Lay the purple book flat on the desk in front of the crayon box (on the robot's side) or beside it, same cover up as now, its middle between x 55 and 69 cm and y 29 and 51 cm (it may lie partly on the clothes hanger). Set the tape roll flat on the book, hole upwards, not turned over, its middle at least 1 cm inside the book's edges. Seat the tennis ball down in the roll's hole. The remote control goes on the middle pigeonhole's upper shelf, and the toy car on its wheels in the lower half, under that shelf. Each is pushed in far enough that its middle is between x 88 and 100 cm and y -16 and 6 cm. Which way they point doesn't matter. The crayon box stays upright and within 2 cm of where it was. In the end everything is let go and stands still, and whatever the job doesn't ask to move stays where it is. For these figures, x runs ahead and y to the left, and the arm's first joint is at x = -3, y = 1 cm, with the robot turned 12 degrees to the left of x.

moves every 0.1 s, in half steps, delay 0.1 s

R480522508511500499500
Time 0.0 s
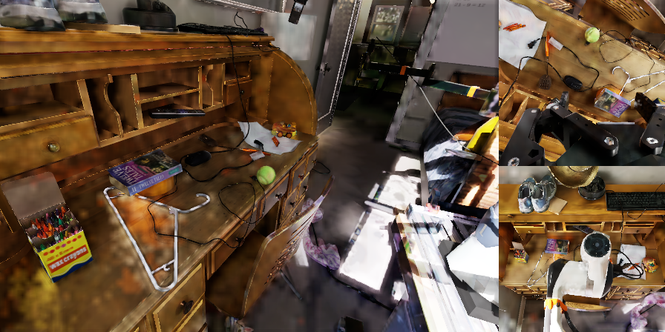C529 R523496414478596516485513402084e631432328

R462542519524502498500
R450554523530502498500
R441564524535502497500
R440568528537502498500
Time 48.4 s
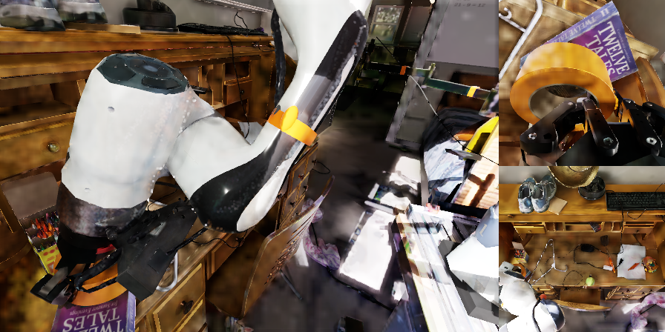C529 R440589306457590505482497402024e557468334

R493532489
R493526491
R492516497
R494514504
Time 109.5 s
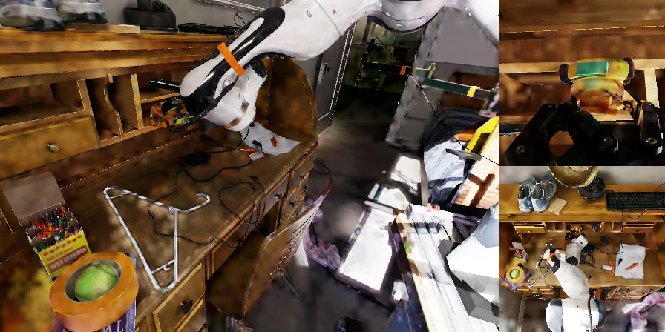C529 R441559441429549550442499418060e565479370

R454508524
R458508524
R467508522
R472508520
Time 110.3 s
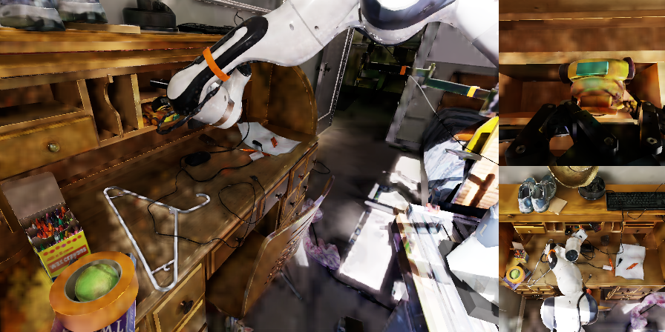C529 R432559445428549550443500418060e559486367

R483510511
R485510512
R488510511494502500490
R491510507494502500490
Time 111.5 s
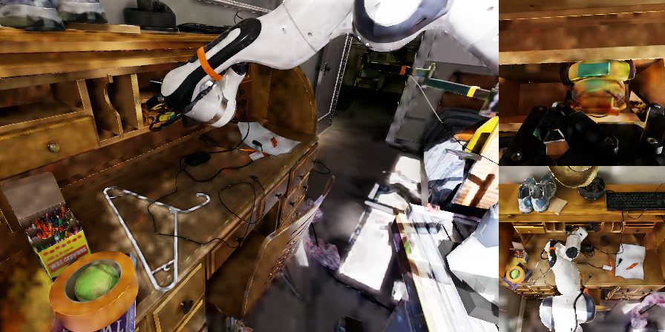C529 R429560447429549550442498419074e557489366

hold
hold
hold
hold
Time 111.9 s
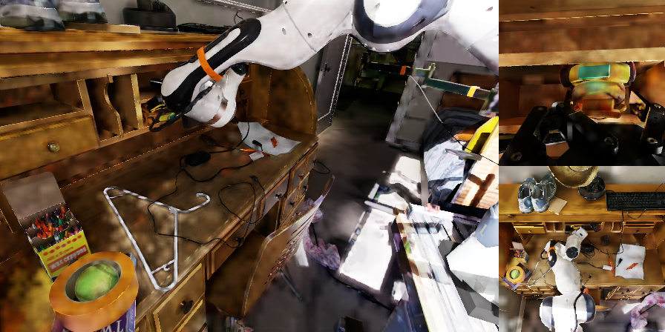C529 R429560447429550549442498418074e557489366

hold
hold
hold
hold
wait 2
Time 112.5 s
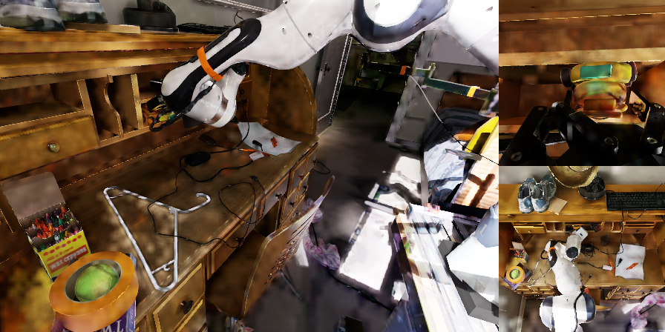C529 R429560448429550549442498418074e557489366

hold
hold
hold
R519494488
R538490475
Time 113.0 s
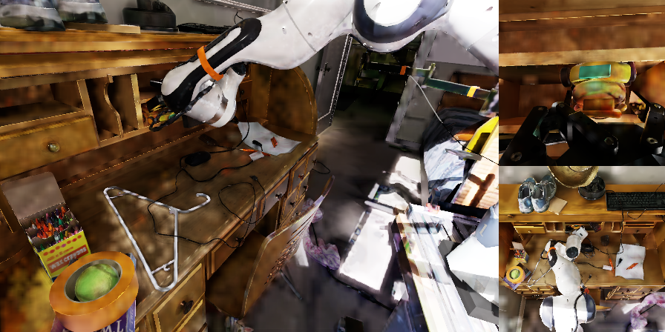C529 R429560447429550549442498418074e557489366

R564480463501500496500
R583470450500500494500
R573470453501498492500
R580462447498498489500
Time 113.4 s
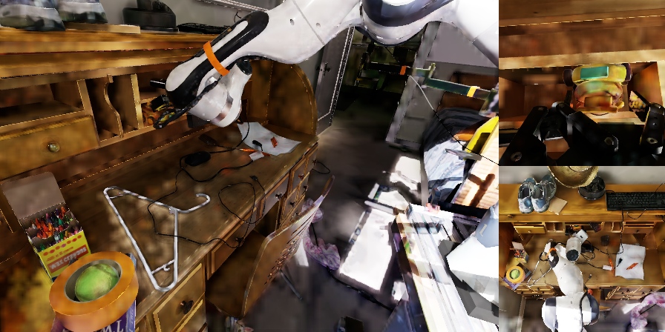C529 R433559445429550549442497419074e560485368

R584460447496498488500
R588462448496498488500
R576474458495500490500
R572480463495502490500
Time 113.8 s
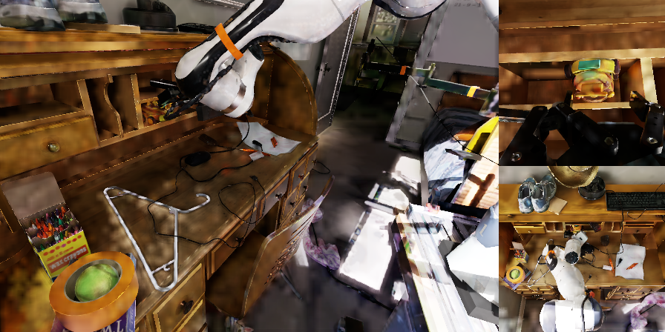C529 R441553439430553547443498418074e566473366

R564486467493502491500
R559488470494502492500
R555486475494502492500
R550488479494502494500
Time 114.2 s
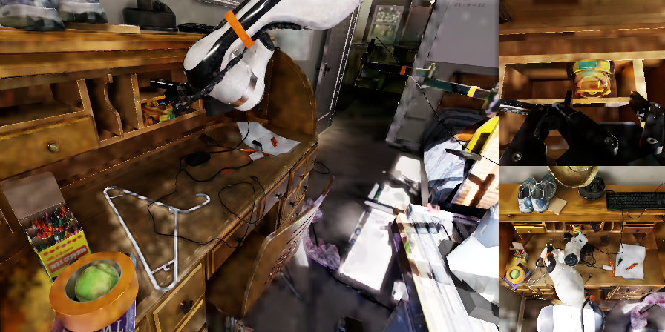C529 R446550436431555547443498418074e569466364

R546490482494502494500
R546490484496502494500
R543492485496502494500
R543492485496502494500
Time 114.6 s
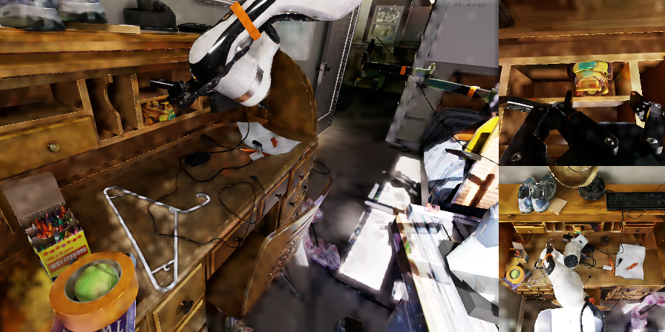C529 R450549433432558546443498418074e572462362

R538492488496502494500
R532494492
R529496495
R526498498
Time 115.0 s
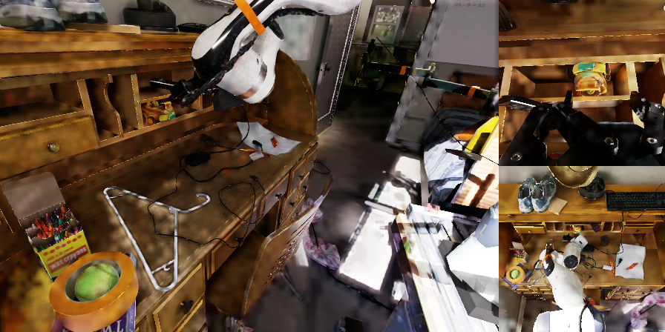C529 R451548432433559545444498417074e573460361

R526500498
R524500498
R520498498
R512496496
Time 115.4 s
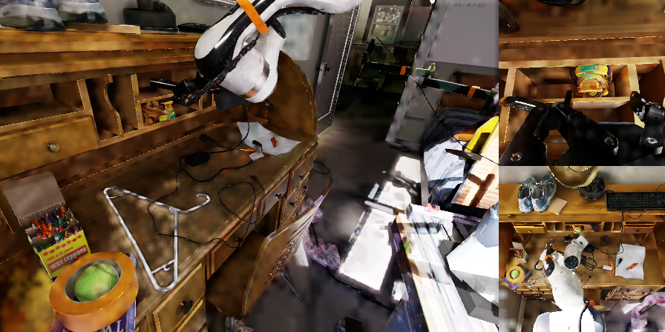C529 R453548432434560545443499418074e574459360

R506496496
R501498496
hold
hold
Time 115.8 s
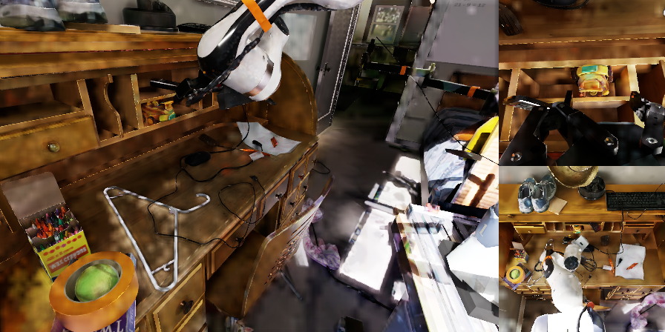C529 R455547432434560545443498418074e575457359

R497502503
R497502503
R497502503
R496502501
R496502501
R496502501
R496502501
R497502503
R497502503
R497502503
R497502503
R497502503
R497500503
R495500502
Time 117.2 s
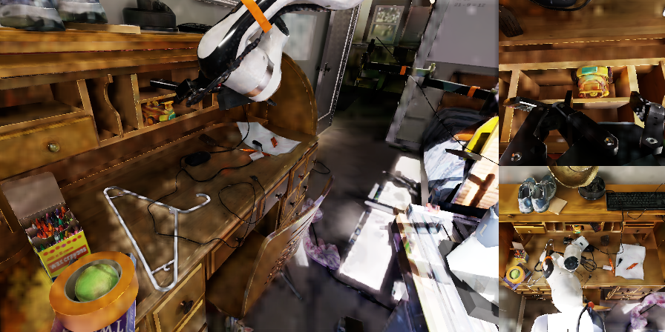C529 R455548431434561545442498418074e575457359

R495498502
R497498503
hold
hold
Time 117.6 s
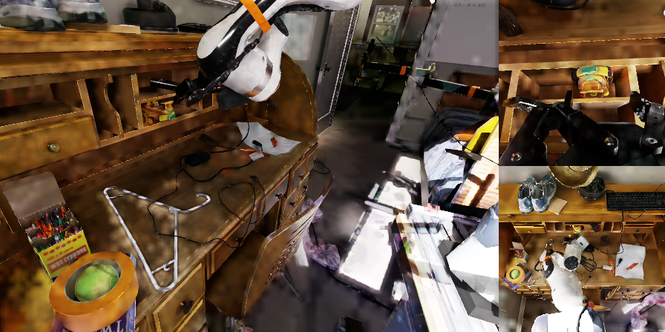C529 R455548432434560545442498418074e575457359

hold
hold
hold
hold
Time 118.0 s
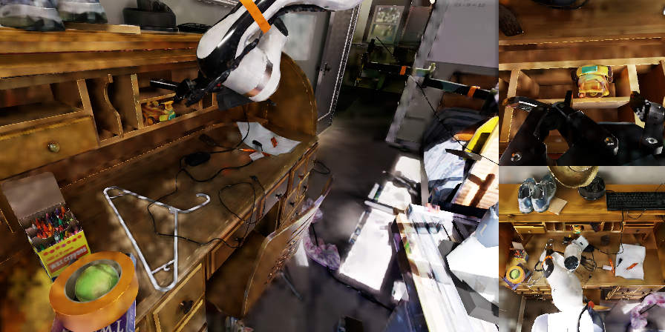C529 R455548432434560545442498418074e575457359

hold
hold
hold
hold
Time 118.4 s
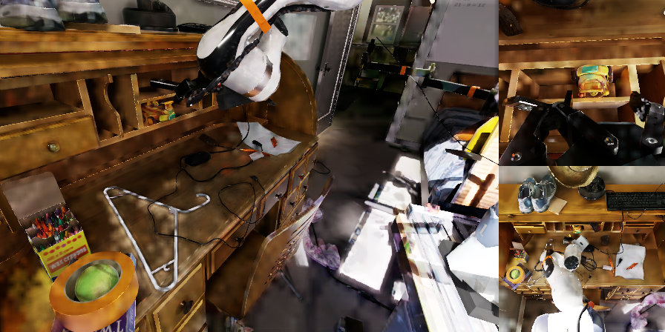C529 R455548432434560545443498418074e575457359

hold
hold
hold
hold
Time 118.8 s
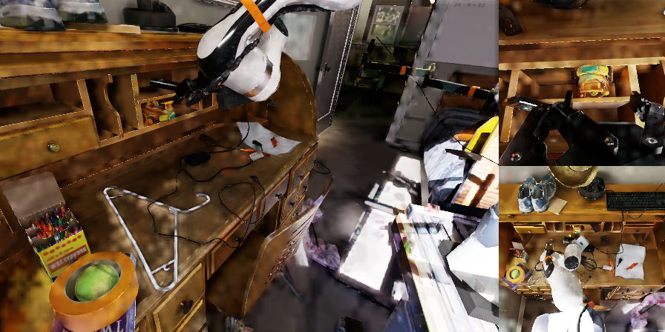C529 R455548432434560545443498418074e575457359

done
